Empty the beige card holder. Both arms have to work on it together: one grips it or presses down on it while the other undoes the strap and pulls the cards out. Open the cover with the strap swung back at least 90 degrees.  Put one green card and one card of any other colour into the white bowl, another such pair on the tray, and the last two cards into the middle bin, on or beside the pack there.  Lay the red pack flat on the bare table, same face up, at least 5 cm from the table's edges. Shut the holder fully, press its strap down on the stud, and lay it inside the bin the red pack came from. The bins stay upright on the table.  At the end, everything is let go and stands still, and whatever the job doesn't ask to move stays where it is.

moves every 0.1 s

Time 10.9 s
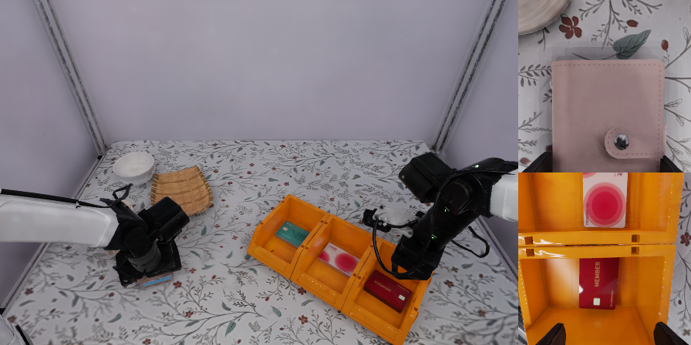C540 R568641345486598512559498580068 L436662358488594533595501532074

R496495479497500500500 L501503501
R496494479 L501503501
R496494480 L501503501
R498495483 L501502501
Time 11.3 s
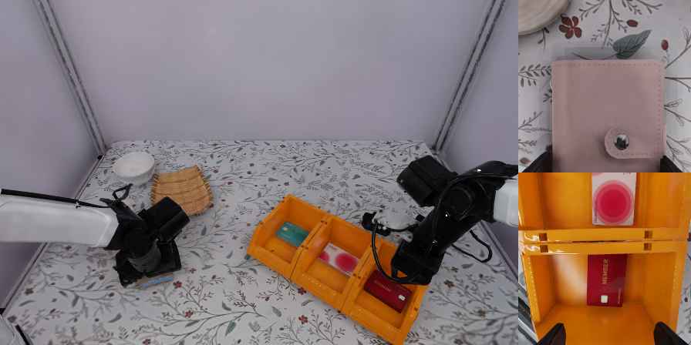C540 R567640342486598512559498580068 L436662358488594533595501532074

R499496486497500500500 L501503501
R500497487497500500500 L501503501
R500497488497499500500 L501503501
R499497488497499500500 L501502501
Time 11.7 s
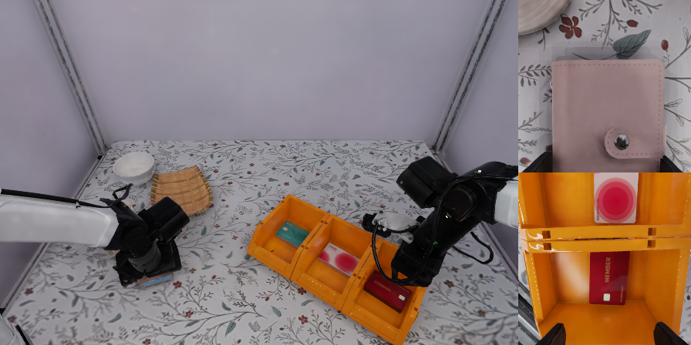C540 R567640341487598512560499580068 L436662358488594533595501532074

R499496490 L501502501
R499497492 L501503501
R499498496 L501503501
L501503501
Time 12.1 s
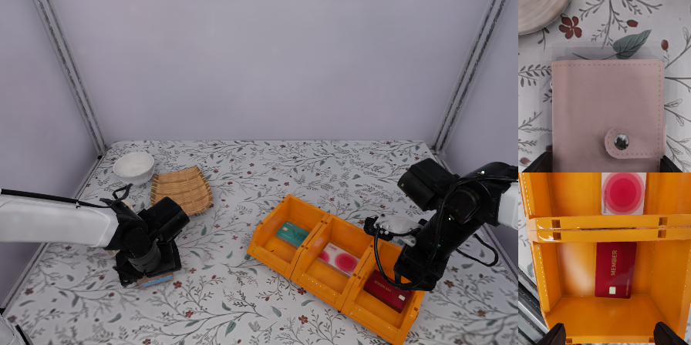C540 R567639339487599510560500580068 L436662358488594533595501532074

R499499501 L501503501
R498499502 L501503501
R498499502 L501503501
R492508512501502501500 L505491496500503500490
R486517522501505501500 L510480492500506500490
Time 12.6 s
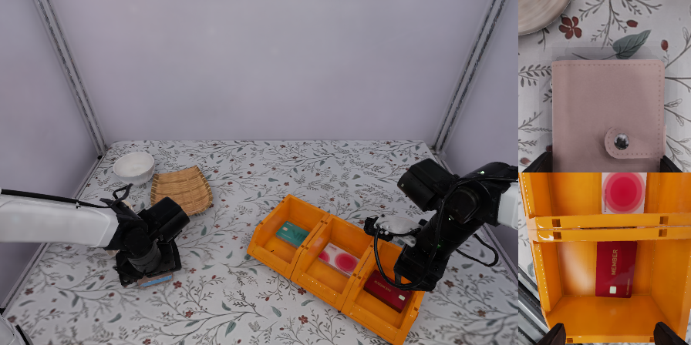C540 R567640339488599509560500580068 L437662357488594533595501531074

R484520526501506501500 L512476491500507500490
R486524523502505501500 L521475484500509499490
R491523518504504502500 L528477479501510498490
R494525512504502502500 L534482473501511498490
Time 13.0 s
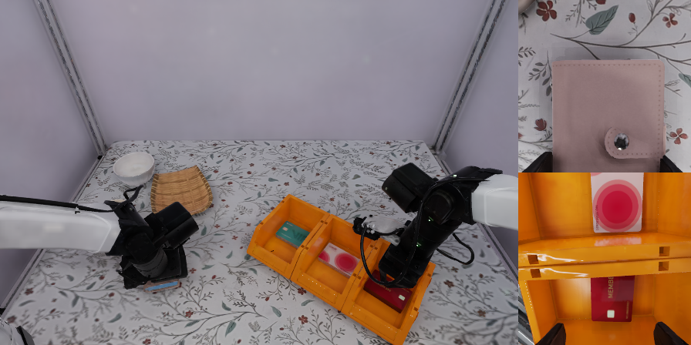C540 R564646343488599509563501577068 L443659352491594534598502521074

R497528508 L536485470501511498490
R497528507 L535486472501509498490
R497526508 L534486474501508498490
R497520508503501501500 L525488482501505499490
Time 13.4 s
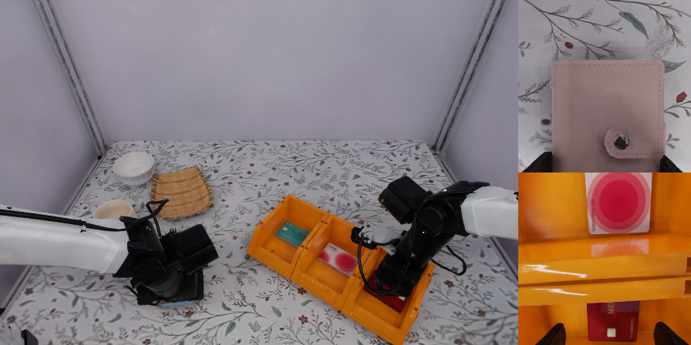C540 R564654343488599509564501577068 L455658341497594535600501507074

R497518507 L524491481501505499490
R498517507 L525492479501505500490
R498518506 L529492476501506500490
R499517505 L527491480501506500490
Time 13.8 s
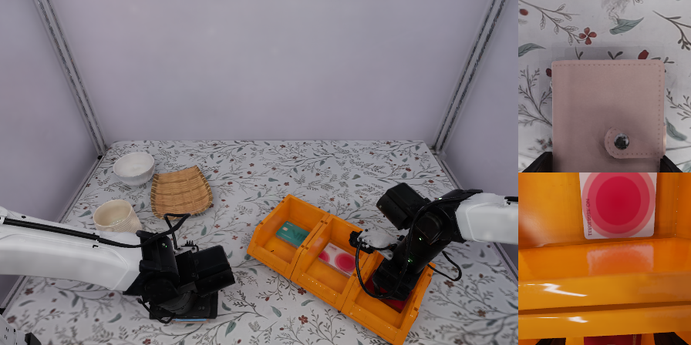C540 R564658344487599510564501577068 L463658333500594534600500498074

R499516505 L522493485502505500490
R499515505 L516495489502504500490
R499515504 L513496491502503501490
R499514504 L513496493502503500490
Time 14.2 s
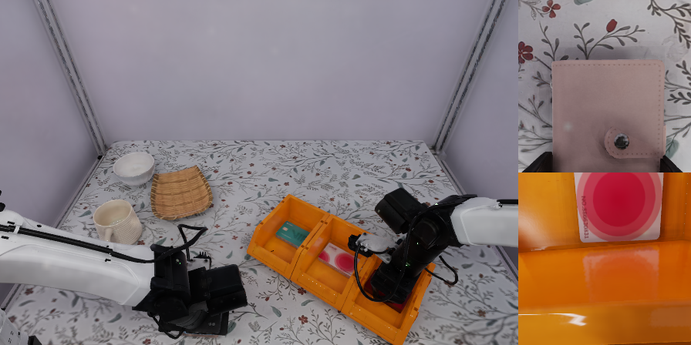C540 R564661344487599510564501577068 L468660328501594533600501493074

R499511504 L512493496502503499490
R500509504 L508495501502502499490
R500507503 L507496503503501498490
R500506502 L506499504502501499490
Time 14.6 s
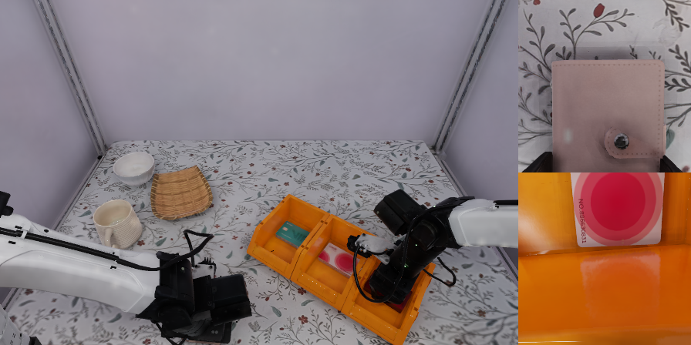C540 R563662345486599511564501577068 L469661326501594533600502490074

R501506501 L505501504502502499490
R501506501 L504503504502502499490
R501506501 L503503503502502499490
R500503501 L501501503502502499490
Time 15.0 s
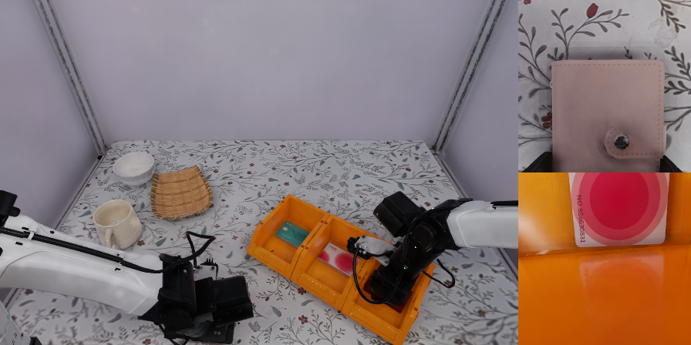C540 R563663345487599510564501577068 L470662326502594534600501490074

L501501503
L501500502
hold
R501500500500500500476
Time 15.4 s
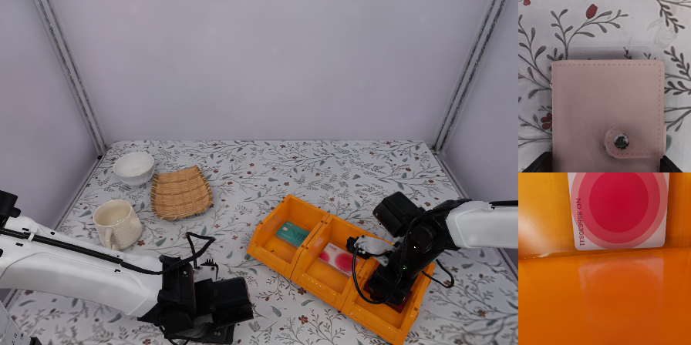C540 R563663345486598511564501577064 L471662326503594535599501490074

R501500500500500500476
R501500500500500500485
R501500500500499500491
R500500500500499500491
R500500500500499500491
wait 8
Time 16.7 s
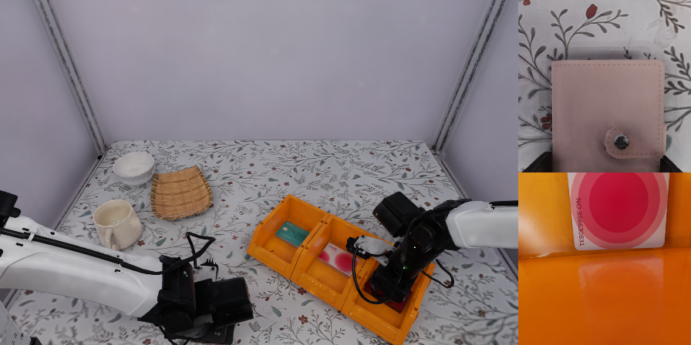C540 R563663345487598511564500577054 L471662326503594535599501490074

hold
hold
R500485500 L501500502500502500516
R500470500 L501500502500502500516
R500469500 L501500502500502500513
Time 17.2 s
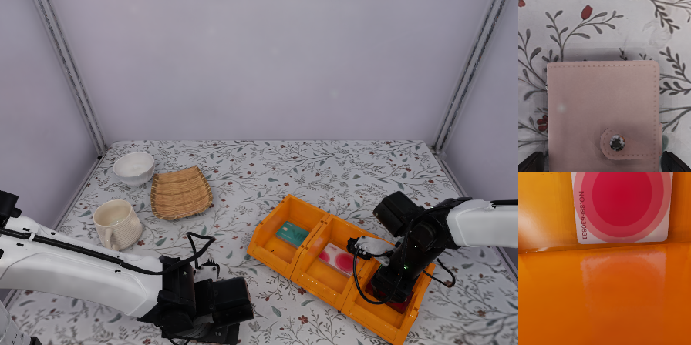C540 R563662344487599509564501577054 L471662326504594535599500489089

R499457502 L498499501
R499451502 L497500501
R500460500 L496500501
R501456500 L497486501
